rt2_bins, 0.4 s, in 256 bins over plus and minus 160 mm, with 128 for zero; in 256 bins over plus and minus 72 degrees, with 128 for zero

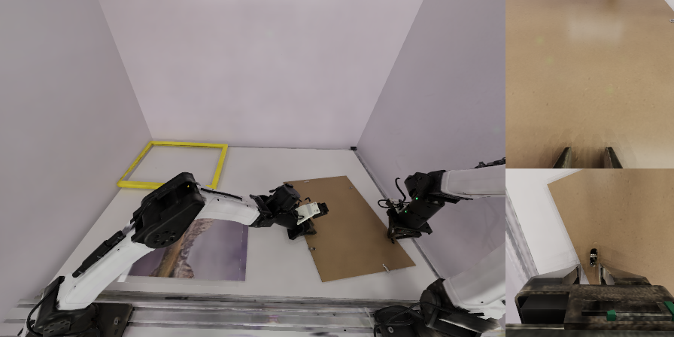R 246 -473 17, 1 1 -100, 16 99 1, 19. L 266 -200 15, 6 -82 -57, -100 -7 0, 26. Camera -89 6 590, 76 0 -66, 2 -100 1

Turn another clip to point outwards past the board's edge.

0 128 128 128 128 128 132 253 128 128 128 128 128 128 184
